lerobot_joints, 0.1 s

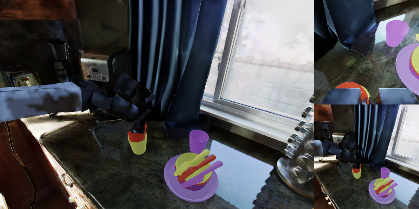R joints -6 95 85 -32 4 11, 444 -51 130, 72 -15 -67, -28 -95 -9, 2. Camera 131 -381 490, 68 56 -47, 64 -77 2
{"j1.pos": -6.0, "j2.pos": 95.4, "j3.pos": 85.4, "j4.pos": -32.4, "j5.pos": 4.1, "j6.pos": 11.0, "grip.pos": 3}

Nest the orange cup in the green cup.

{"j1.pos": -6.2, "j2.pos": 93.6, "j3.pos": 82.2, "j4.pos": -27.2, "j5.pos": 4.2, "j6.pos": 11.4, "grip.pos": 0}
